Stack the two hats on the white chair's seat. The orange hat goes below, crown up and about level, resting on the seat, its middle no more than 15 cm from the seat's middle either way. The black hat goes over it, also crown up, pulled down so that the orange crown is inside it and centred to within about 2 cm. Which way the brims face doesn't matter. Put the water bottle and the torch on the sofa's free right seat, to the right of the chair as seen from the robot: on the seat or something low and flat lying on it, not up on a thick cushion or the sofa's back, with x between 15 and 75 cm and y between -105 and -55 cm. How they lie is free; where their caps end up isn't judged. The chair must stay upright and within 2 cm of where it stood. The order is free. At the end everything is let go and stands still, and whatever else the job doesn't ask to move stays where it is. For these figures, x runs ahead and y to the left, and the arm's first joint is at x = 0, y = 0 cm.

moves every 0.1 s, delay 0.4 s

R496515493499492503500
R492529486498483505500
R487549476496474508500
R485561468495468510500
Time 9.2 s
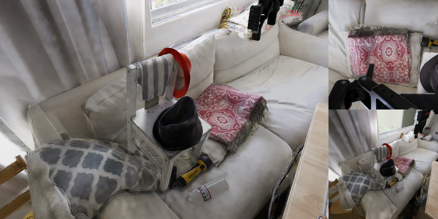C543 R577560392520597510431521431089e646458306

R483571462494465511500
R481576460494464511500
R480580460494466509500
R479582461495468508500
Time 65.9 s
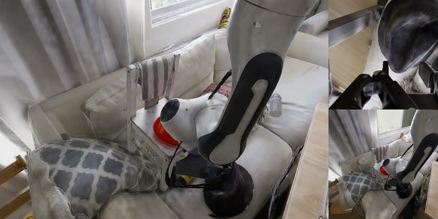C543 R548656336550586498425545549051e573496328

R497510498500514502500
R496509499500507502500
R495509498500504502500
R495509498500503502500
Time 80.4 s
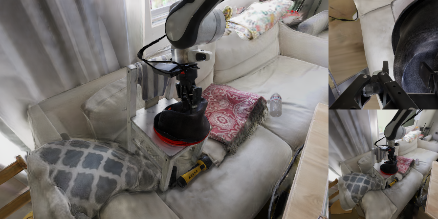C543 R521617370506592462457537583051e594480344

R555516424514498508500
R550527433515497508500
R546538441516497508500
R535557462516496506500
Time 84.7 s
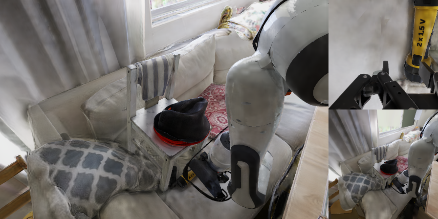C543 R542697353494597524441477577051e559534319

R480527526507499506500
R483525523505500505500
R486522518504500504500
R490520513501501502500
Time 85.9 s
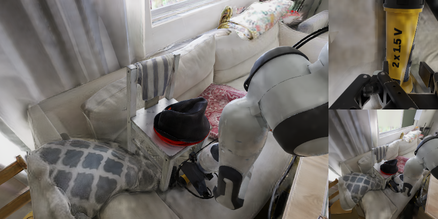C543 R531713368486592536443463573051e561558316

R500513505
R501511504
R501510503
R501510503
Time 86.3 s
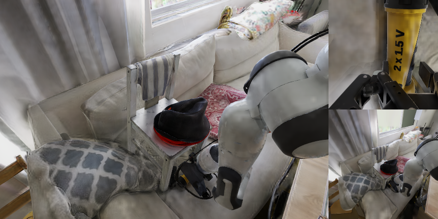C543 R531715368486592535443463573051e561560317

R501510503
R501510503
R501510503
R501510503
R501510503
R501510503
R501510503
R501510503
R501510503499501499460
R501510503499501499460
R501509504499501499460
R499508505500501500460
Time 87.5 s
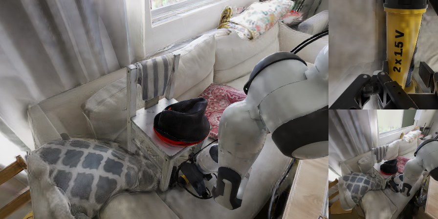C543 R530716369485592535443463573051e561561317

R499508505500500500460
R499508505500500500460
R499508505
R499508505
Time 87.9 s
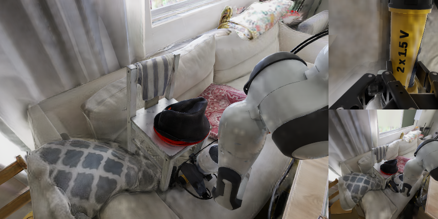C543 R531716368486593535443464574041e561561317

R499508505
R499508505
R499500502501500501490
R500492499503499502490
R500484495505498504490
R501476492507497505490
R505465484504495503490
R509456477500493500490
R521447464496494491490
R529440452493494483490
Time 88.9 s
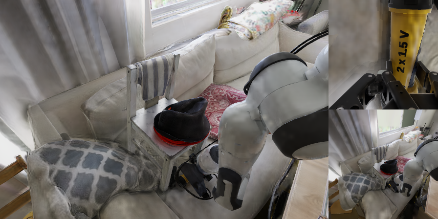C543 R531716368485592536442463573041e561560316

R541434440492495474490
R551431431492497469490
R566426447492498470490
R578423467491498473490
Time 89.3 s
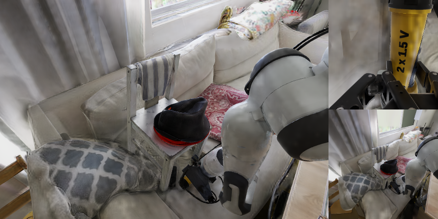C543 R533710362485592536439463569041e560554312

R587426499490499479490
R591429524488500483490
R589433541486501488490
R584437545484500492490e523424598
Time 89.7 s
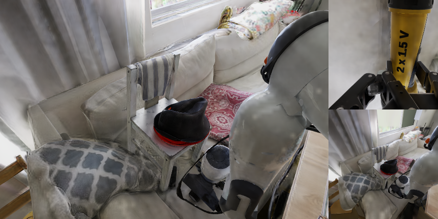C543 R544697345509596527429487570041e560535299

R578440545483500496490
R573443543484500499490
R570447542485499501490
R568451540486498502490
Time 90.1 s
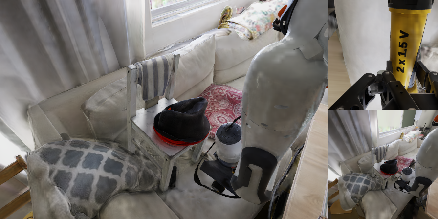C543 R570681355527595518430507571041e563516311

R568456541488498502490
R568460542488498502490
R569465542489499501490
R568470542489499501490
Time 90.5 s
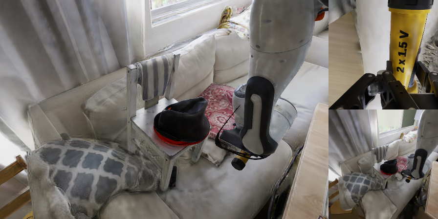C543 R589671370529595505432517571041e571504336

R568475543490499502490
R566480545490499502490
R565485548491499502490
R565489551492499502490
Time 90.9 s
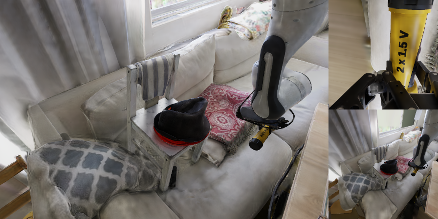C543 R610663387529596496432524569041e586496356

R565493552493499502490
R566498553494499502490
R567505554495498501490
R568511555496497501490
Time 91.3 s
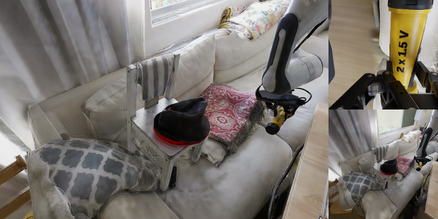C543 R632659402528595487433529569041e602493368

R567518556498496500490
R566523557499495500490
R562531558502494500490
R558538559504493501490
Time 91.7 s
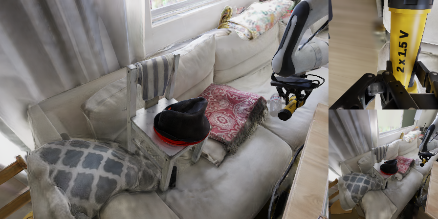C543 R654658421524595483433529569041e618497378

R552549559509491501490
R548557559513489501490
R540568557519486501490
R533576554523484502490
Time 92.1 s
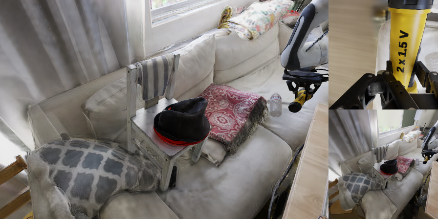C543 R672663435524596485432528568041e629506386

R528580551525484502490
R525580549525485502490
R522570543519489501490
R519560537513492500490
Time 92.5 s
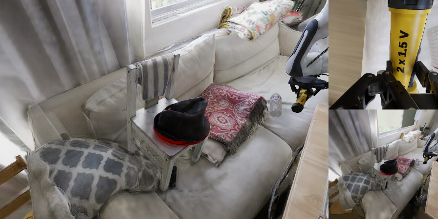C543 R688681452523597504425515564041e644526392

R513542533508494499490
R506528531507495499490
R501514526505496499490
R499505520503497500490
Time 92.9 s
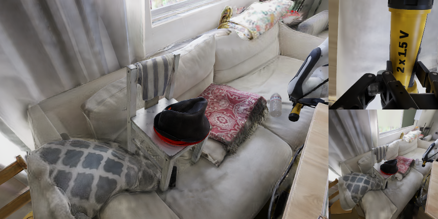C543 R694701459520596521419504558041e656547392

R500500500500500500490
hold
hold
hold
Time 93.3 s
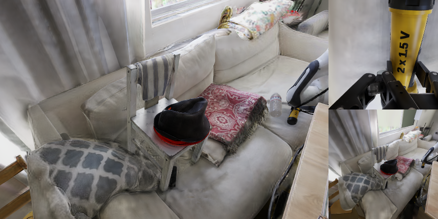C543 R697710463520595525418502557041e659560389

R500500499500500500520
R500500499500500500520
R500500499500500500520
R499500499500500500513
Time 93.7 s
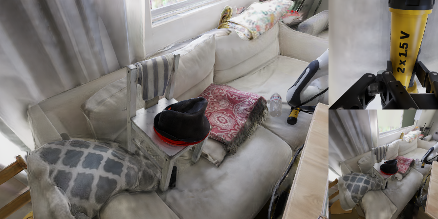C543 R697710463520595525418502557041e659560389

hold
hold
hold
hold
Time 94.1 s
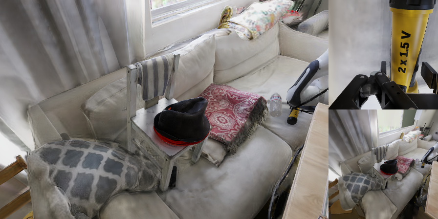C543 R698710463520595525418502557059e660560389

hold
hold
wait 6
R499491498
R497482495
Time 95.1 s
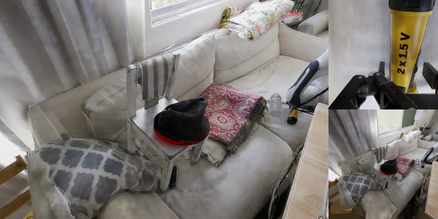C543 R697710463520595525418502557061e659560389

R491465492
R485450489
R476439489
R469433488
R470440487497501500500
R474449485497501500500
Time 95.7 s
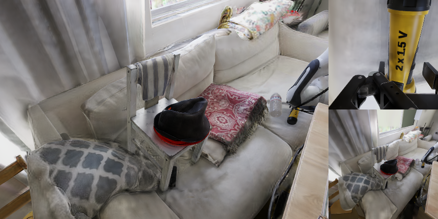C543 R696707463520594527418501557061e658556390

R485466485497501500500
R495480486
R501489488
R504494492
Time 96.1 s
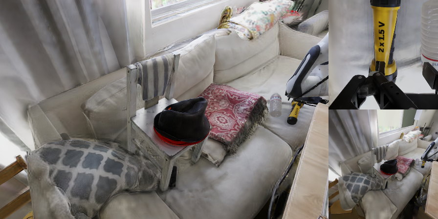C543 R688691463519594528417500556061e654541393

R503495495
R502495498
R500496500
R499497500
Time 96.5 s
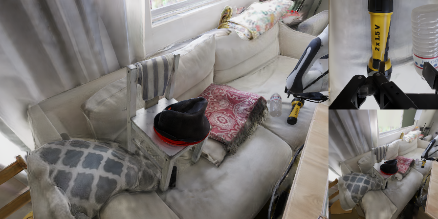C543 R685686461519595526417501556061e651533393

hold
hold
hold
hold
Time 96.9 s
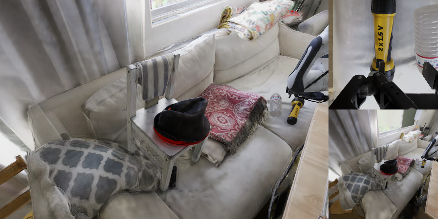C543 R686685460520595526418501557061e651532393

hold
hold
hold
hold
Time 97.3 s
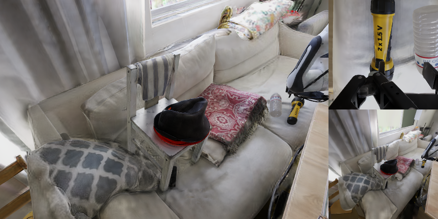C543 R685684460520595526418502557061e650531393

hold
hold
hold
hold
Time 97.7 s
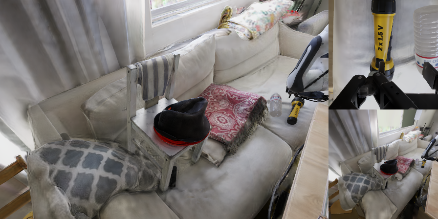C543 R685684459520595526418502557061e650531393

hold
hold
hold
hold
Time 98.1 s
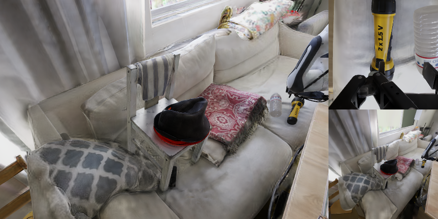C543 R685684459520595525418502557061e650531393

hold
hold
hold
hold
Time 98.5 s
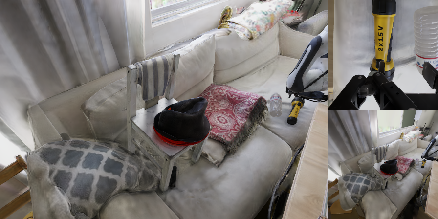C543 R685684459520595525418502557061e650531393

done
